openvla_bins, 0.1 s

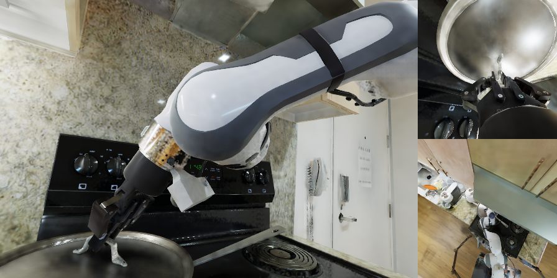R -179 170 342, -58 82 0, -24 -17 -95, 22. Camera 293, 9 -99 15

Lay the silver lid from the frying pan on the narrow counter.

128 128 128 128 128 128 64
